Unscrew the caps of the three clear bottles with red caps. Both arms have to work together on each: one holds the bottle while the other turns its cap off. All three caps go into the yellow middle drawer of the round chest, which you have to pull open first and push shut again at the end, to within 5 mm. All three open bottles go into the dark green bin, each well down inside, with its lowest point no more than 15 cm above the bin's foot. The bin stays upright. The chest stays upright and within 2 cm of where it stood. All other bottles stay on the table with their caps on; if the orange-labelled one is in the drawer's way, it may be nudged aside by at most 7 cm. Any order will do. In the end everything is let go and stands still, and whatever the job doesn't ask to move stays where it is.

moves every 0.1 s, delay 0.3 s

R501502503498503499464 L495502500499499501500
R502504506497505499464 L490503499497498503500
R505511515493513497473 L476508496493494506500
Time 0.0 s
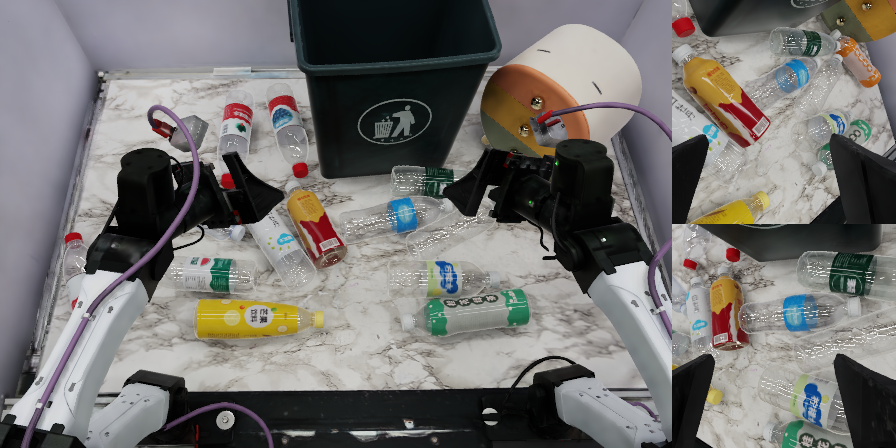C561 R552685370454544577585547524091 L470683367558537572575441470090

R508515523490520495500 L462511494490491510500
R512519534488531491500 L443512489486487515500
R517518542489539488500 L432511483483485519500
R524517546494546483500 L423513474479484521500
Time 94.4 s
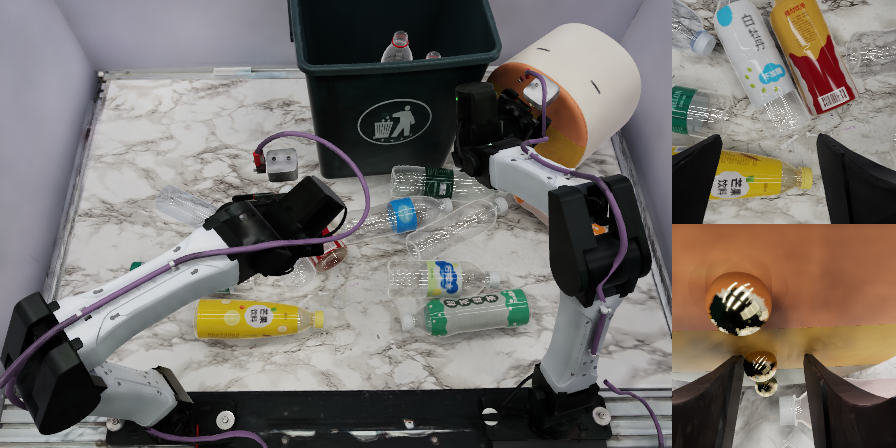C561 R591708417576526560562499422046 L478699357492572569599500510071

R500500509502498502500
R496500506502498502500
R493500503502498502500
R482499494502498502500
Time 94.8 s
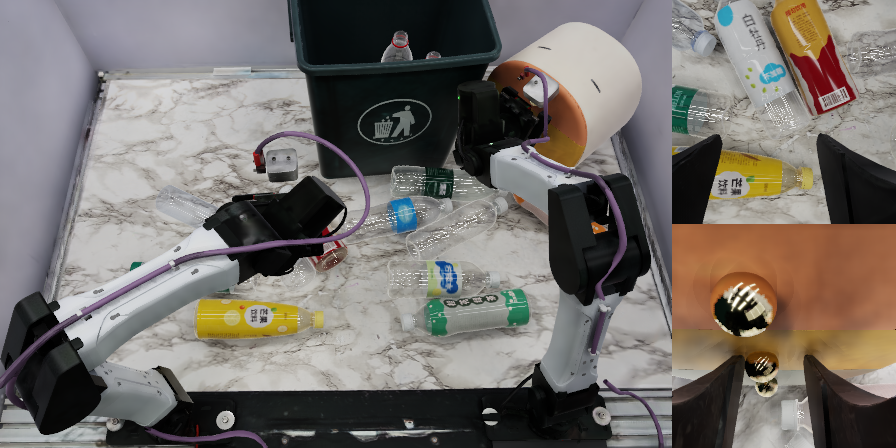C561 R591708418575526561564498423046 L478699357492572569599501511071

R472499485502499502500
R467498478502499502527
R463497471501500501527
R474495472501501501520
R487493474501503500500
R492494481
R495495485
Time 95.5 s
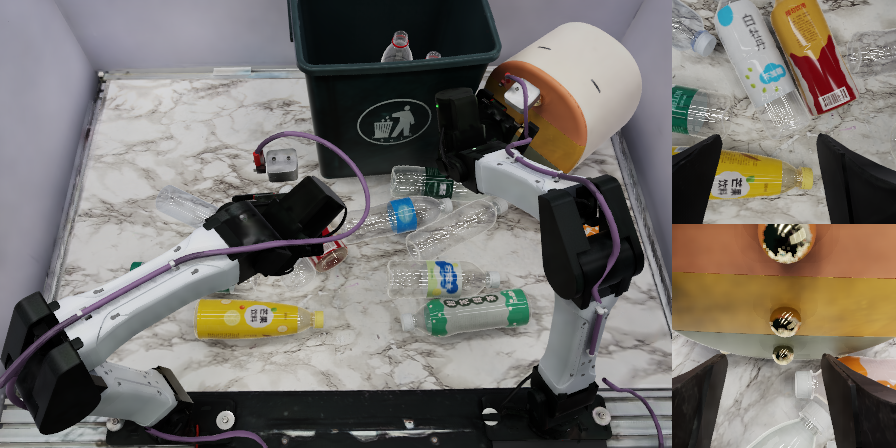C561 R581709415573527563566499425072 L478700357492572569599501511071

R496496487
R497496489
R497495490
R497495490
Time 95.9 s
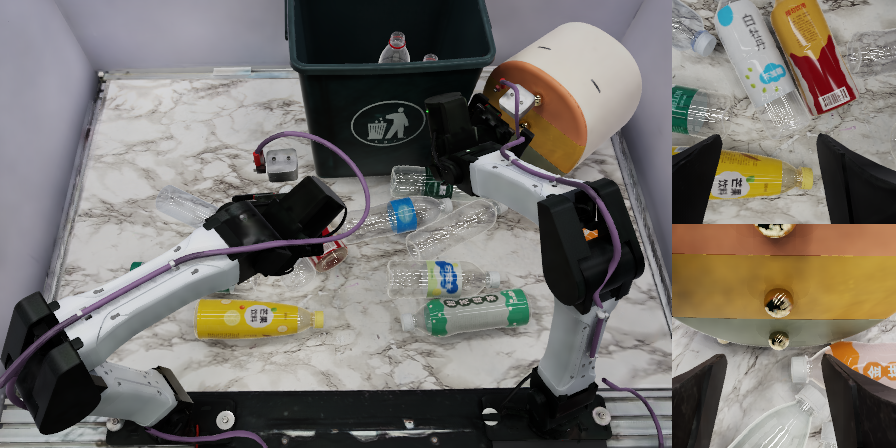C561 R579708412574527562564500423072 L478700357492572569599501511071

R498495491
R500496494
R502499497
R502501499
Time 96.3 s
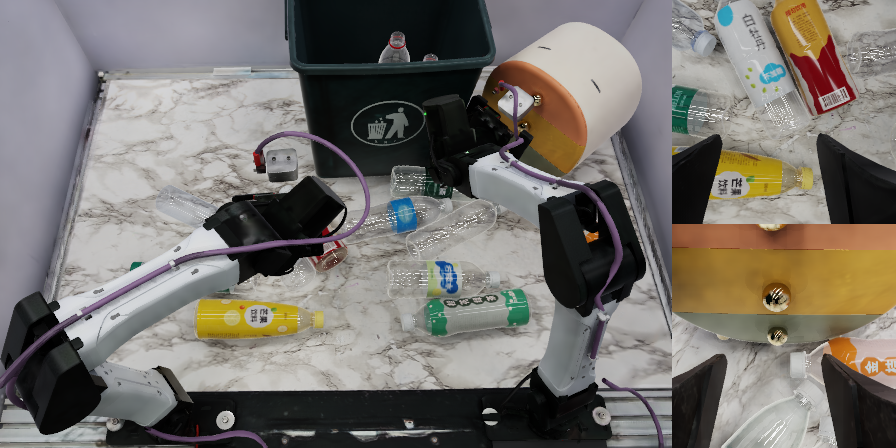C561 R578708410573527562565500424072 L478699357492572569599501511071

R502502500
R501502500
R501502501
R501502501
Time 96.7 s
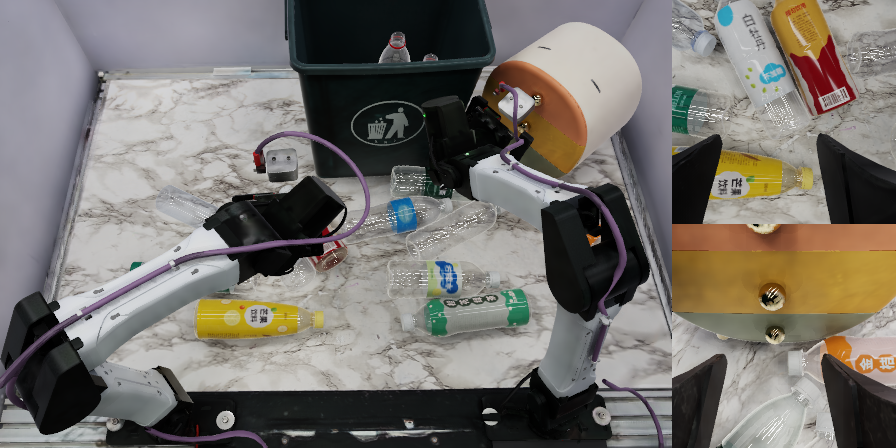C561 R578707409574526562564501423072 L478699357492572569599501511071

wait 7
R502500496
R504500491
R509497481
R513490474
R511483477504500502500
R508481484505500502500
R503486494504499502500
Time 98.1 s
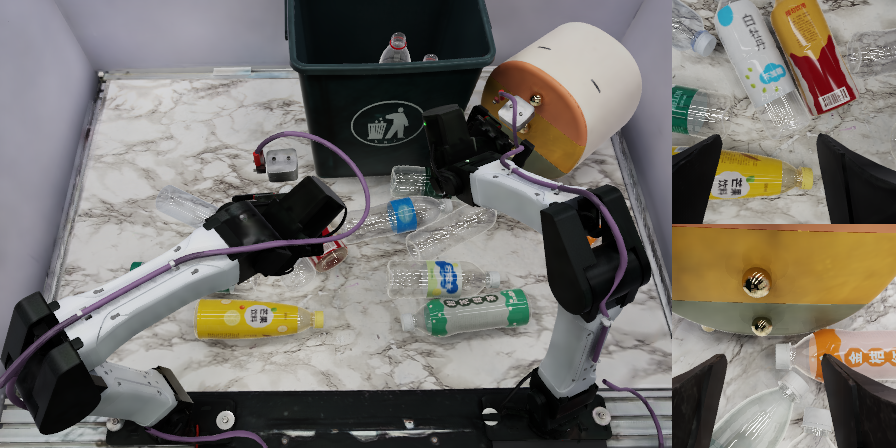C561 R580710405574527561564496423072 L478699357492572569599501511071

R502494497
R501496499
R500494501
R500493501
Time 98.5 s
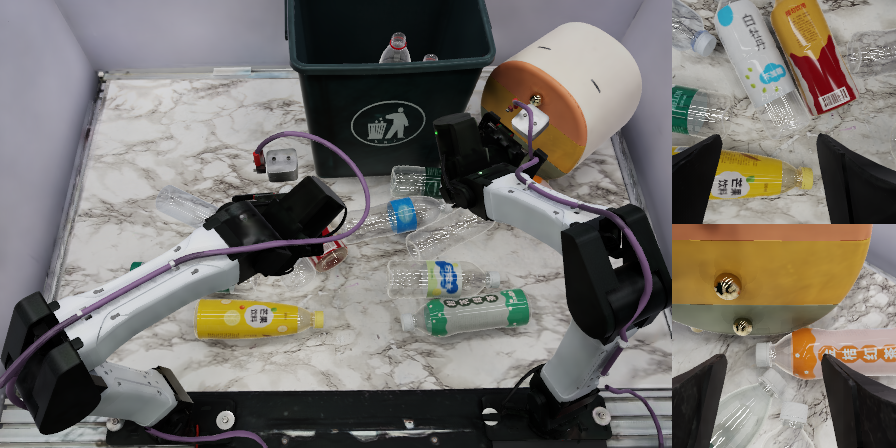C561 R582706400574526562564500423072 L478699357492572569599501511071

R500493501
R500493501
R500495501
R499499501
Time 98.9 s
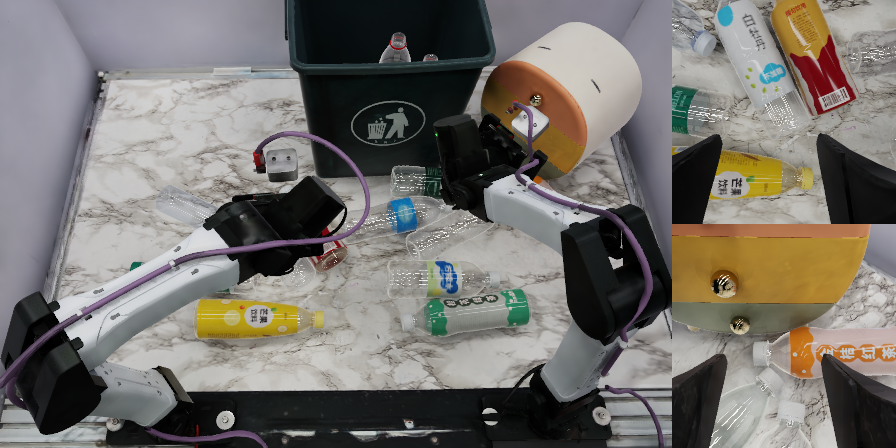C561 R582706399574526562564499423072 L478699357492572569599501511071

R499501501
R498502501
R498503501
R499502501
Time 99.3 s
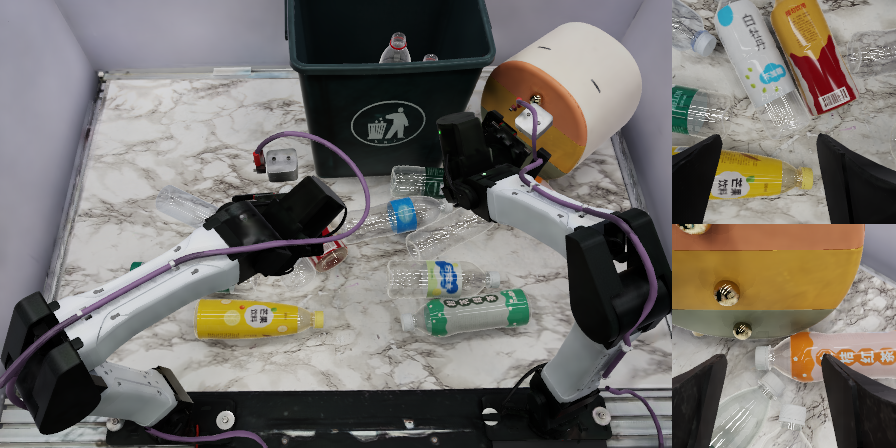C561 R583704400574525562564501423072 L478699357492572569599501511071

R499502501
R499502500
hold
hold
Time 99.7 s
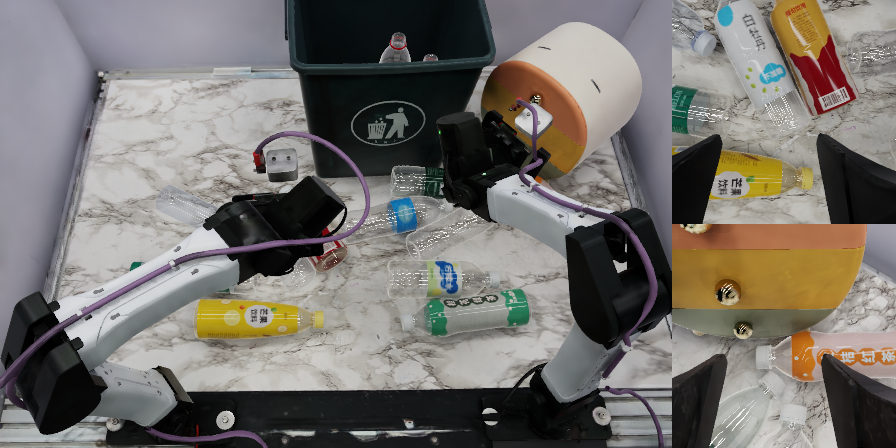C561 R583705400573526563565501424072 L478699357492572569599501511071

hold
hold
hold
hold
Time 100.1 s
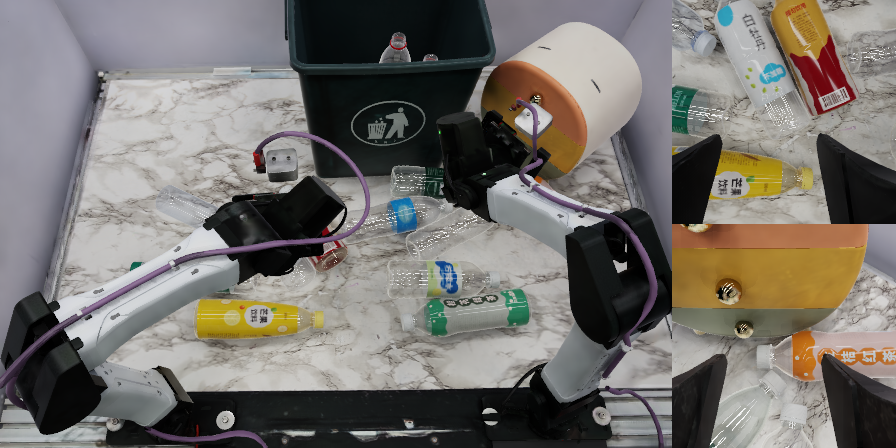C561 R583705400573526563565501424072 L478699357492572569599501511071

hold
hold
hold
hold
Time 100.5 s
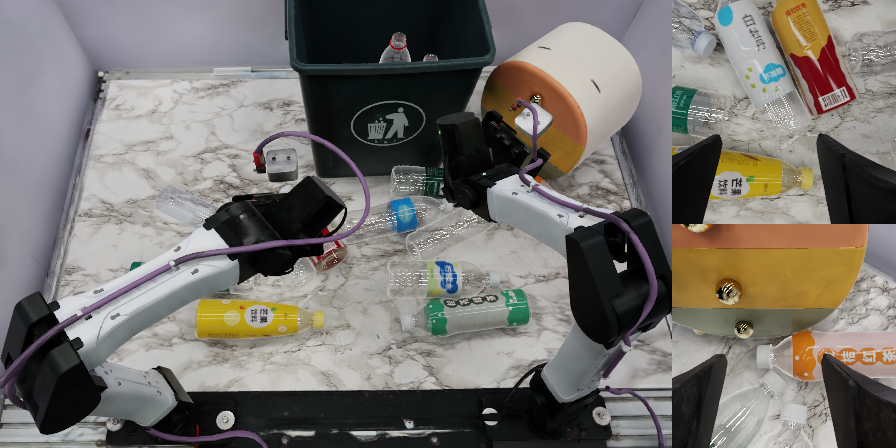C561 R583705400573526563565501424072 L478699357492572569599501511071

hold
hold
hold
hold
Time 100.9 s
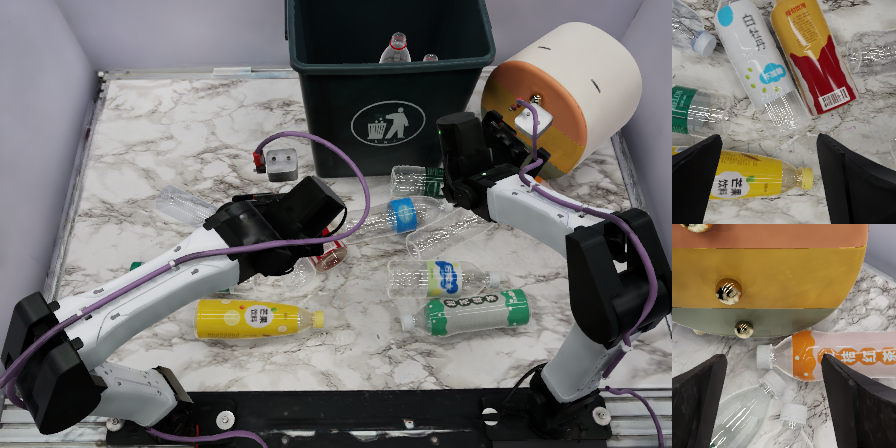C561 R583705400573526563565501424072 L478699357492572569599501511071

done
